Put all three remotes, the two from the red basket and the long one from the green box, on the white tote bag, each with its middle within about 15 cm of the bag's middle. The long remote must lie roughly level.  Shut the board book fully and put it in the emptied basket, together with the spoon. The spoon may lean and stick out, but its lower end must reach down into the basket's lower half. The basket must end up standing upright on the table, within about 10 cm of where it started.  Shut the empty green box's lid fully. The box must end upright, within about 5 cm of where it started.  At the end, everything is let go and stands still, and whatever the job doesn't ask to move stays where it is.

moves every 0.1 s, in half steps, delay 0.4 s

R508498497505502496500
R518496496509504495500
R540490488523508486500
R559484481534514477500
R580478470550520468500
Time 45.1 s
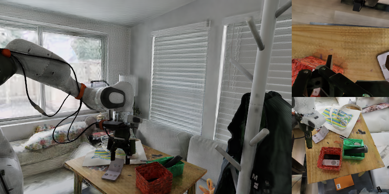C508 R476601439499597474423516561088e387503384

R592470461561524462500
R601470456569524456495
R605472455573524453495
R605480455574524453473
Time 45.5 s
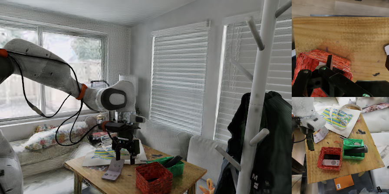C508 R484600439506598484427516566088e386503382

R601488456572524451478
R587494463562520459460
R574498474553518464467
R553498488538512474477
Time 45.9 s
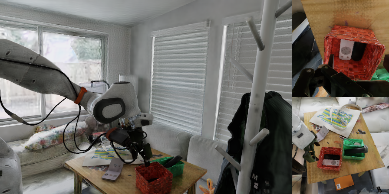C508 R503596434528595515439506579082e381504374

R539498495527506480486
R520496502515502488500
R510494503510500492500
R501492504505498496500
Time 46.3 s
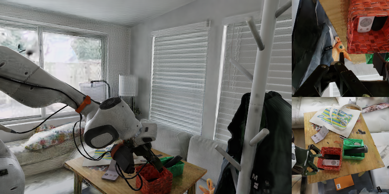C508 R517595427551578538450491586048e384505367

R499492503505496496500
R498492501503496497500
R498492501
R498492501
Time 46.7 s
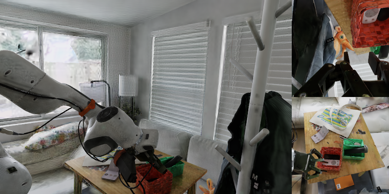C508 R521596427556572542452487587038e389506362

R498494501
R498496501
hold
hold
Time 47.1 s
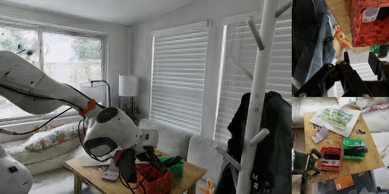C508 R521595427556571543451486586038e390507362

hold
hold
hold
hold
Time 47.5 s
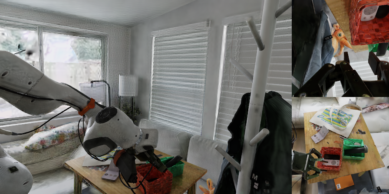C508 R521594427556570544450486586038e389507360

R506504504
R512508509
R521522516
R531534521
R535550522
R539562520
R534564513
R529562505
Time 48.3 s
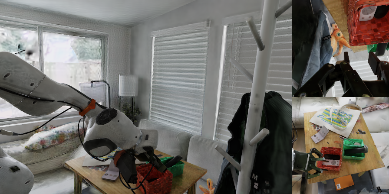C508 R521596429556569545450485585038e392507360

R525546500
R523530498
R520514497
R518502498
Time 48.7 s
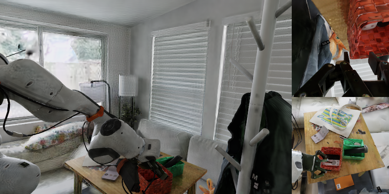C508 R523604432555570546450484585038e401508360

R519492500
R519488500
R519486500501500496462
R518484498501500496462
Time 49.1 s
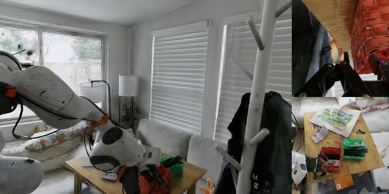C508 R524613432555571544450485585038e409510360

R518484498501500496464
R515486499501500496474
R511490500501498497483
R505496502500498500493
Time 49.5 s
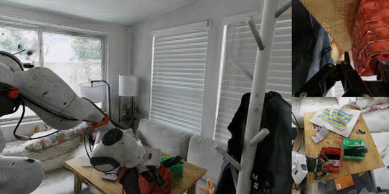C508 R524614432555571544450486586032e410510360

R503490501502500499495
R501484504502500499495
R499468504
R497454503
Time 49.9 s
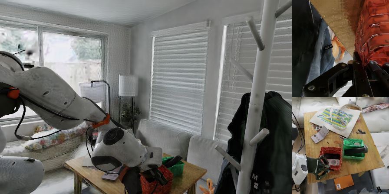C508 R526613431556570544450487586005e411510360

R496446501
R495446498
R493460498500502506496
R493472498501502508496
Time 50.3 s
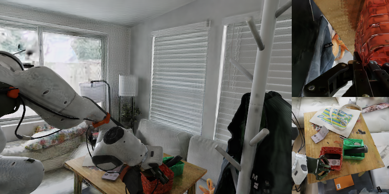C508 R527610432557569544450487585005e410510360

R491492499499502509496
R491504499499502509496
R489510500499504509496
R489512500499504509496
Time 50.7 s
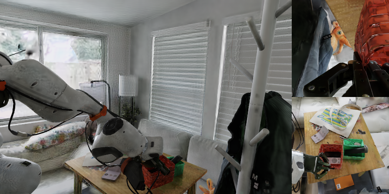C508 R527601432558568545448488585005e404508360

R489512500499502509496
R489514500499502509496
R491514499498502507496
R495510498498502505496
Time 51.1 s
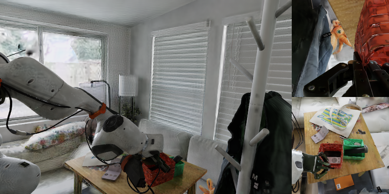C508 R528599432558567545448488585005e402508360

R497508499
R499504498
hold
hold
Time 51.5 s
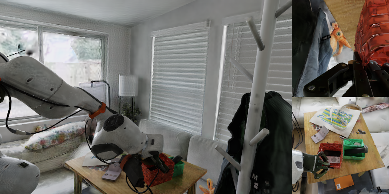C508 R527600432556569545449486585005e401507361

hold
hold
hold
hold
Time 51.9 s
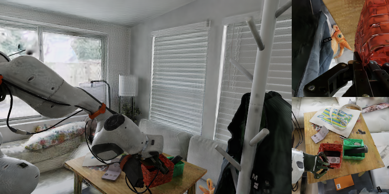C508 R526601432556570544450487586005e401507363

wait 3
R493492509500502500496
R484486516501506502496
R465474533499514504496
R446472545498522505496
R416474563493534511496
R394478578491542518496e354488638
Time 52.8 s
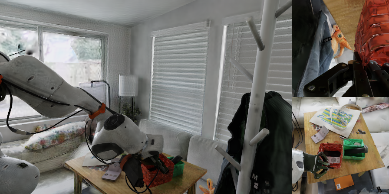C508 R526600432556570544450486586005e399507364

R369484591490552525496e327506646
R347486601490562531496e306526642
R322488609489570536496e295544629
R302490612487578541496e298556613
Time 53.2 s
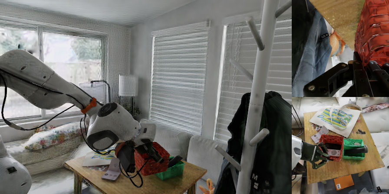C508 R520592440559570540457485589005e389504371

R292494609486582545496e319562595
R296496606488584544496e356558578
R307498602493580545496e404544559
R332496600498572543496
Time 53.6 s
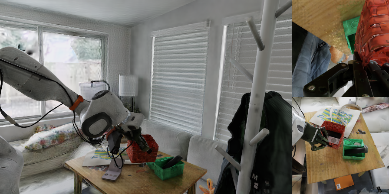C508 R506589454555577531473481595005e374505384

R355500600510562545496
R368508608517556549496
R370522618526552555496
R366532626529550558496
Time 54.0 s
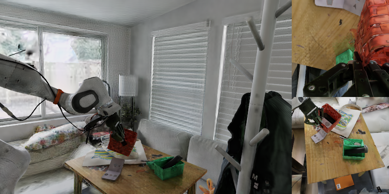C508 R475589471543590506513487598005e354511394

R365544628535548562496
R366550626537546563496
R373554615539540563496
R377556603541536562496
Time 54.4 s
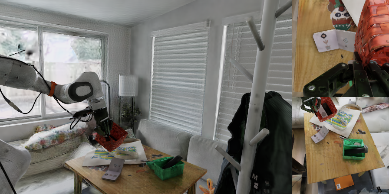C508 R454591483526597501545487589005e353512397

R395554586544532559496
R415556570546528554496
R439554549544524548496
R459548534543518544496
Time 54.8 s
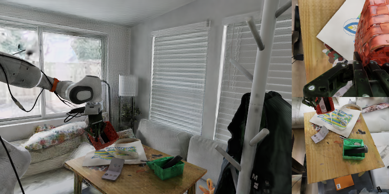C508 R435598498500599513566490574005e359510398

R479538520541512539496
R494528513540508535496
R505520509539506533496
R509514507538504531496
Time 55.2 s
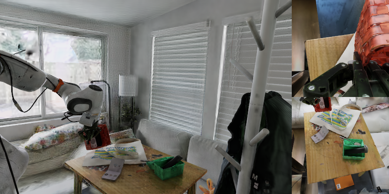C508 R422606507478592533577496563005e364508397

R508508504536504530496
R505502502537502532496
R503498501537502532496
R504496501537502532496
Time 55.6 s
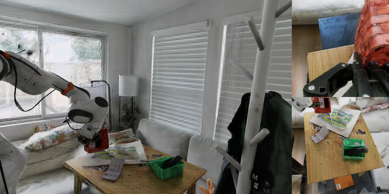C508 R420610507464580548580500560005e370506396

R505498502534504530496
R505498502534504530496
R503500508531504529496
R503500509531504527496
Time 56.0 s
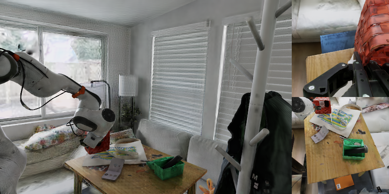C508 R422610506454566559580502560005e378504396

R499502515528506524496
R495502521524506521496
R486502526519506517496
R481504530515506514496
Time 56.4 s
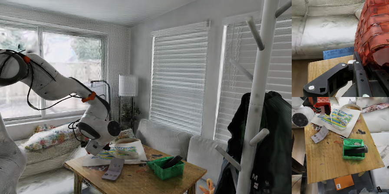C508 R422609505445551566579504561005e385503397

R477500536512506511496
R472500542509506507496
R467494544506506504496
R467490545503506503496
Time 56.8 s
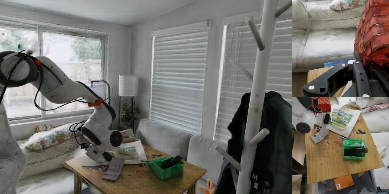C508 R420609507441540571578506562005e391503399

R474488541500506500496
R481488536497508499496
R489492529496510499496
R493494524496512499496
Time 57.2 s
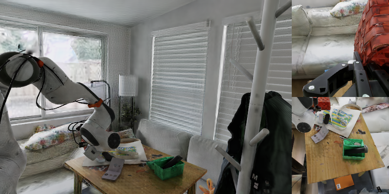C508 R416607511440535572578506562005e392504400

R498500518496512499496
R503504514496512499496
R504506511496512499496
R504508511496512501496
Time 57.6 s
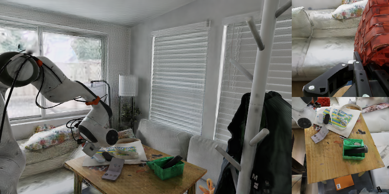C508 R412604515439535571577505564005e391504400

R504508511496512501496
R504508511496510501496
R500508506496508501496
R499508503496506501496
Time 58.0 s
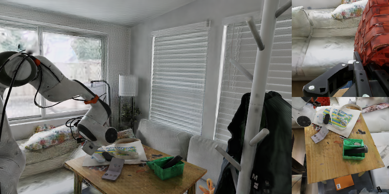C508 R412604515439535571577504564005e390504400

R499506498
R501504496
R501502496
hold
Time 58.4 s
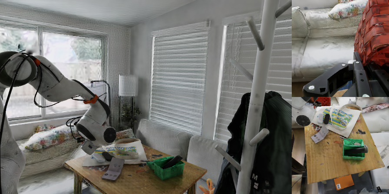C508 R412604517442536573579505561005e389504400

hold
hold
hold
hold
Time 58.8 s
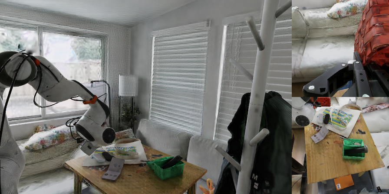C508 R412605517443536573580506560005e389504399

hold
hold
R502496499497500497496
R502494499493500492496
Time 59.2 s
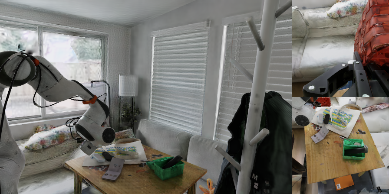C508 R412605517443537573580506559005e388503399

R503484497481498481496
R502478495470496470496
R510466481458492453496
R524456471450488441496
R548450449446482432496
R569448431445478428496
R595452409447472428496
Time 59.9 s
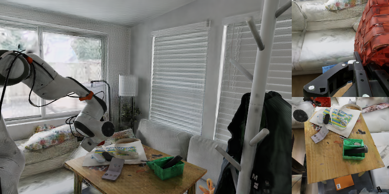C508 R413604516445544571581506559005e385503398

R611458395448466429496
R620464383451462434496
R625468380452460436496
R627474379459454438496
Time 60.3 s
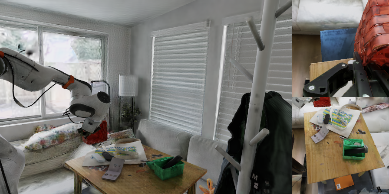C508 R418598510459575552576497565005e369506393

R629478378466450440496e465514497
R632486375473444442496e462516488
R638494373479442442496
R641502370484438442496
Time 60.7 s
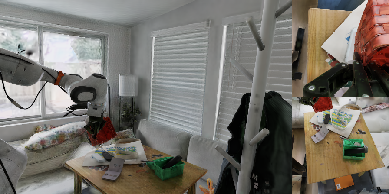C508 R434592495486595527563487577005e360508392

R640506368484438442496
R636508367484438442496
R632510369484438442496
R629518374485440446496
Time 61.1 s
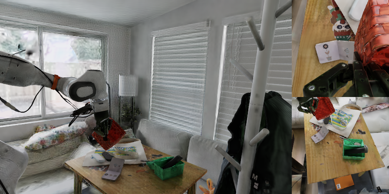C508 R453588479513598514539482590005e354511390

R627528379486442448496
R621544392489448451496
R617558404491452457496
R599576427492460467496
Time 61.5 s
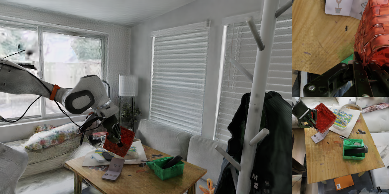C508 R477588459541590518505478597005e350513386

R587590446493466475496
R566596470494474483496
R550596485492480488496
R532588495489484493496
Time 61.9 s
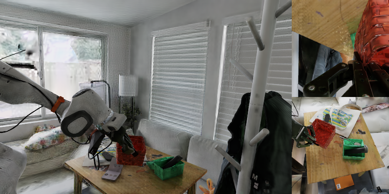C508 R495590441559576527480481596005e357510380

R522578501488488496496
R515562501486488496496
R513550502486488496496
R513536500485488495496
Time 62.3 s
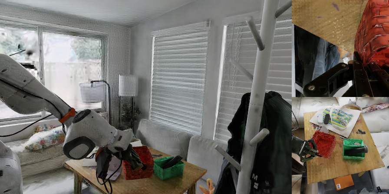C508 R504601435563569535470480593005e377505371

R512528498487490494496
R512520498488490496496
R510516499488490496496
R510514499488490496496
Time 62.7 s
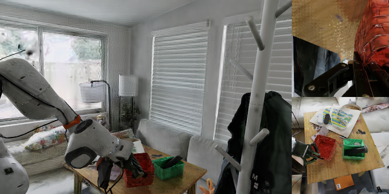C508 R505609435563569535469480593005e388504371

R510512499488490496496
R508512499488490496534
R508510499489492498534
R508508499490494497532
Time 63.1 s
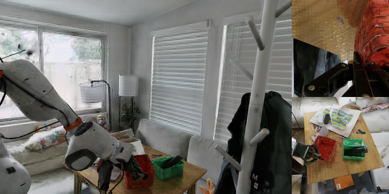C508 R505610435563569535469481593005e391504371

R508504499495496498523
R508500499497498499514
R504500501500500500505
hold
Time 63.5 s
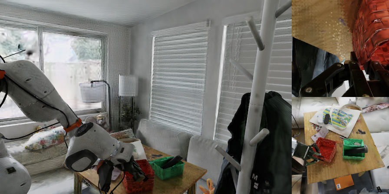C508 R505611435563570535466484593020e392504372

hold
hold
hold
R497490499
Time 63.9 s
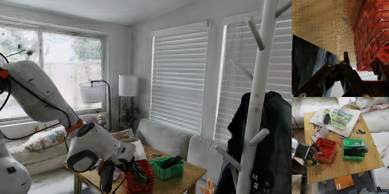C508 R506612435563570534465487593039e393504373

R498482501
R501462502
R501446504499500503500
R513430519498498505500
R523420530494496508500
R545426554491492512500
R560438574488490515500
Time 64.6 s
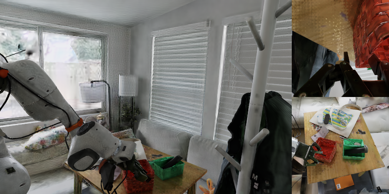C508 R507610436563569534464487593039e391504374

R581460597485490518500
R597482612481490519500
R612508624478490523504
R620526630477490525500
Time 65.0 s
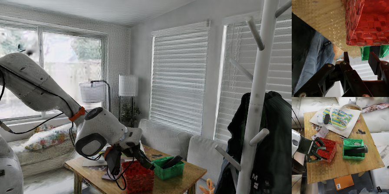C508 R512598442561572534461489591039e385503378

R624538628479490524513
R623542626481490524509
R611540611482492521516
R597536600485494518508
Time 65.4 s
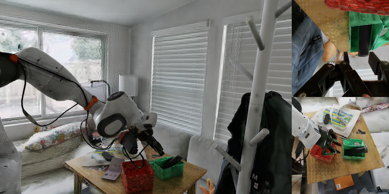C508 R523592458553578533454495588041e393503388

R573528576488496515507
R552520558492498513500
R530514536495502510500
R514508521499504509500
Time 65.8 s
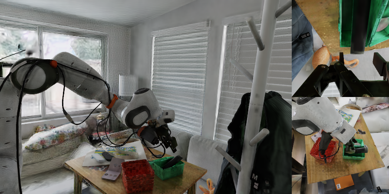C508 R538596475544585528447500585057e413507400

R501506510498504507500
R494504506501504508500
R491504505501504508500
R491506505501504508500
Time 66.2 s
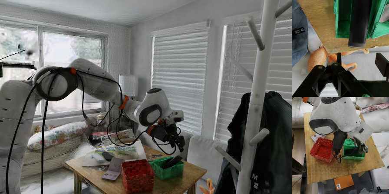C508 R546598482541588525444502583060e423512406

R493506505500504506500
R496504501
hold
hold
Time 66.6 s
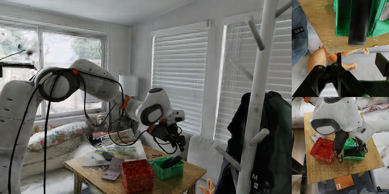C508 R547598483540588525445501583060e424512407

hold
hold
hold
hold
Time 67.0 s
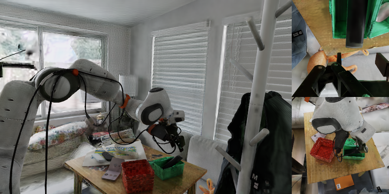C508 R546599484538589525446500584060e424513407

R503508501
R506514504
R513532508
R522548514500502500500
R528560520
R536564523
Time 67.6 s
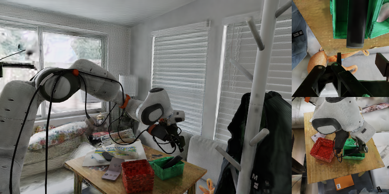C508 R546599483538589524446500584060e425513407

R534556524502502495500
R531546523504502494500
R524528519504502494500
R519514517504500494500
